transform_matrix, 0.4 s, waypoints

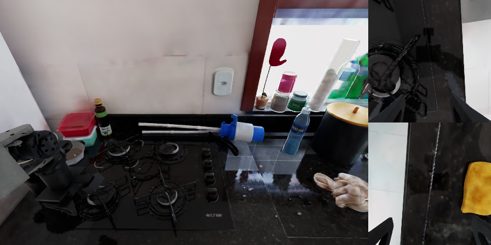R 419 -703 85, -2 19 -98, 99 12 0, 89. L 449 351 124, -3 -15 -99, -99 14 0, 51. Base. Head 0 33. Camera 152 59 587, 84 0 -55, 0 -100 0
right matrix: -0.122 0.992 -0.023 0.419 0.973 0.124 0.194 -0.703 0.196 0.001 -0.981 0.085; gripper: 0.089
left matrix: -0.143 -0.989 -0.026 0.449 -0.978 0.145 -0.151 0.351 0.153 0.004 -0.988 0.124; gripper: 0.051
base: 0.000 0.000 0.000
head: 0.000 0.581

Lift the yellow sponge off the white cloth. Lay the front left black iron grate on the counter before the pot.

left matrix: -0.143 -0.989 -0.027 0.449 -0.978 0.145 -0.151 0.351 0.153 0.005 -0.988 0.124
base: 0.019 0.001 0.000
